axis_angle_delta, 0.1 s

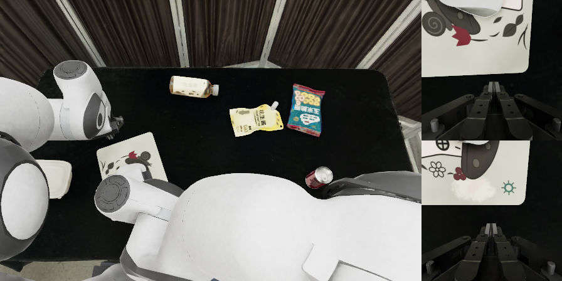R 219 164 62, 0 -2 -100, 41 -91 2, 2. L 467 353 58, -6 10 -99, -40 91 12, 2. Camera 148 -11 845, 37 2 -93, 5 -100 0

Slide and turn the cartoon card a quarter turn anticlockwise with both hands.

right position: 0.5 1.4 -2.0; rotation: 1.00 0.06 -0.01 1.4; gripper: 0.2
left position: 0.7 0.1 -1.7; rotation: -0.27 -0.96 -0.06 1.2; gripper: 0.0
